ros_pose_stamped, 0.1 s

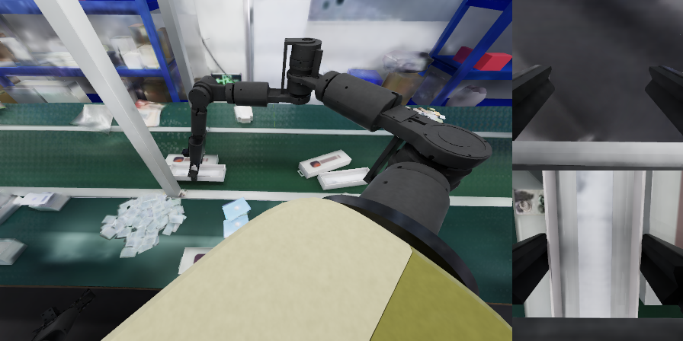R 631 -181 51, 20 19 -96, 71 -70 1, 67. L 588 402 -173, 72 -1 -69, 2 -100 3, 78. Base. Head -42 49. Camera 101 -42 609, 49 -45 -75, -67 -74 0
right_pose: {position: {x: 0.6312, y: -0.1814, z: 0.0513}, orientation: {x: -0.913, y: -0.384, z: -0.129, w: 0.051}}
right_gripper: {position: 0.0672}
left_pose: {position: {x: 0.5880, y: 0.4017, z: -0.1732}, orientation: {x: 0.919, y: 0.016, z: 0.394, w: 0.010}}
left_gripper: {position: 0.0776}
base: {forward: 0.0000, left: 0.0000, turn_left: 0.000}
head: {pan: -0.741, tilt: 0.850}

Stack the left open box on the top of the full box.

right_pose: {position: {x: 0.6107, y: -0.2094, z: 0.0608}, orientation: {x: -0.912, y: -0.385, z: -0.130, w: 0.050}}
right_gripper: {position: 0.0625}
left_pose: {position: {x: 0.5880, y: 0.4018, z: -0.1732}, orientation: {x: 0.919, y: 0.016, z: 0.393, w: 0.010}}
base: {forward: 0.0000, left: 0.0000, turn_left: 0.001}
head: {pan: -0.739, tilt: 0.849}
